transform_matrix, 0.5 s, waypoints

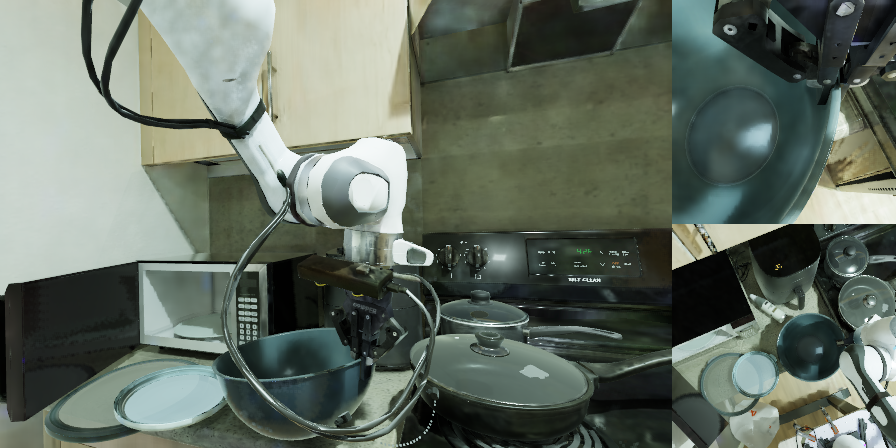R 482 -134 142, 3 12 -99, -27 -95 -12, 6. Camera 0 -291 359, 93 38 2, 38 -93 -3
matrix: 0.961 -0.274 0.032 0.482 -0.275 -0.954 0.116 -0.134 -0.001 -0.120 -0.993 0.142; gripper: 0.006

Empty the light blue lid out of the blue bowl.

matrix: 0.956 -0.286 0.068 0.495 -0.294 -0.930 0.219 -0.142 0.001 -0.230 -0.973 0.109; gripper: 0.000
